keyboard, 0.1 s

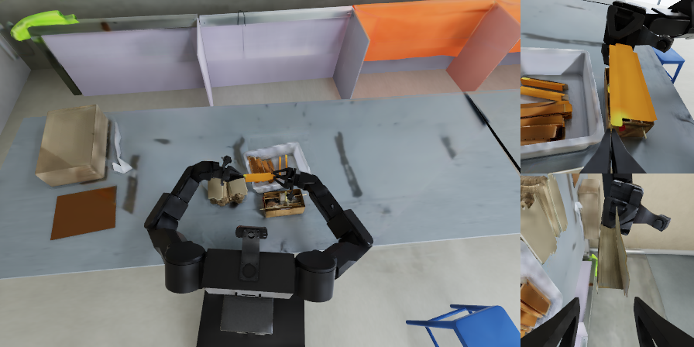R 78 1119 648, -97 1 23, -2 -100 -2, 46. L -79 1117 644, 95 32 0, 6 -17 -98, 0. Camera 1333, 1 86 51, 100 -1 0

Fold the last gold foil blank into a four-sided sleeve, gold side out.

R> r1 s3 e4 L> x1
